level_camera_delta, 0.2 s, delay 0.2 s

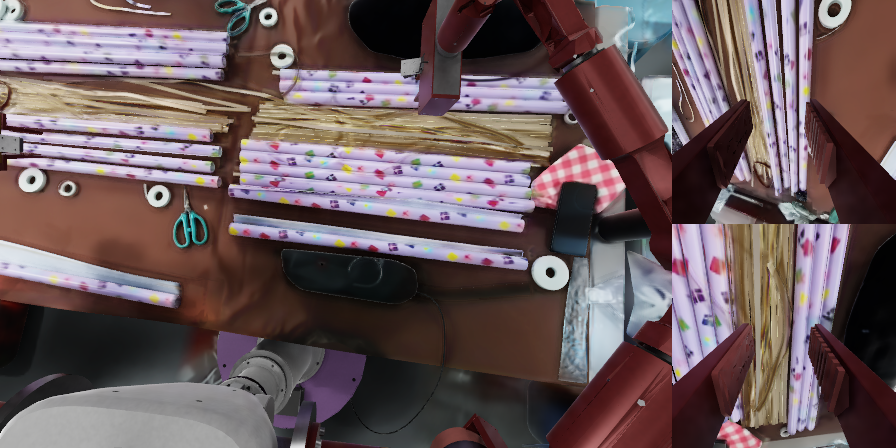R 136 627 364, -6 99 15, 5 -14 99, 36. L -596 565 238, 1 95 30, -17 30 -94, 35. Base. Camera 820, -5 99 14, 100 5 0

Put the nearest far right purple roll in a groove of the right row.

R444564549491500506499 L500500500500500500499 B500500500
